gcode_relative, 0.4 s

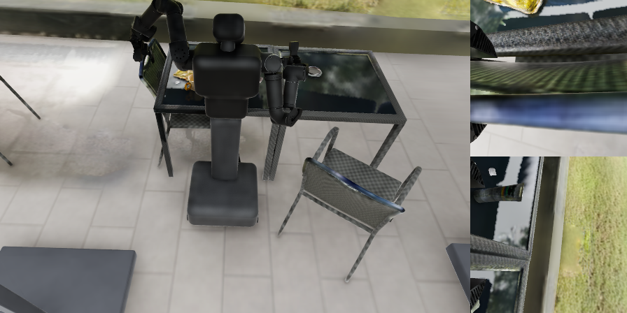R 368 -338 231, 92 25 -29, 26 -97 0, 94. L 415 530 111, 31 -12 -94, -4 99 -13, 57. Camera -1376 -23 1299, 64 -2 -76, 1 -100 4

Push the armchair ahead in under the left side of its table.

T1 G91 G1 X0.0 Y0.0 Z0.0 A0.0 B0.0 C0.0 S94.4
T2 G91 G1 X-5.3 Y13.1 Z5.9 A-0.2 B-0.5 C-0.2 S94.3
